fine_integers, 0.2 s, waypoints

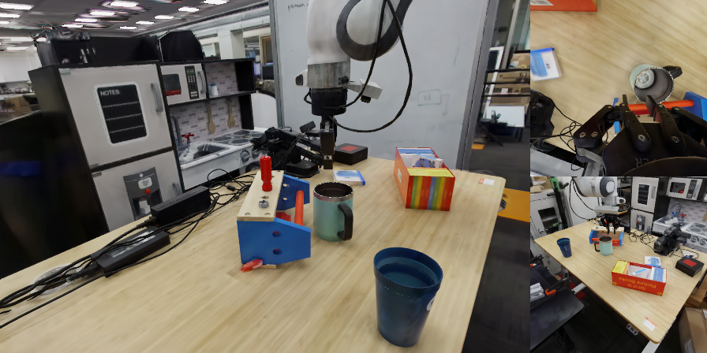R 617 -18 163, -2 -2 -100, -42 91 -1, 39. Camera 310 562 386, 61 -70 -36, -77 -64 -6
61689,-1775,16302,6671,-30478,194,3913

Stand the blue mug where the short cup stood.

60548,-2084,15125,6839,-30644,-30,4011
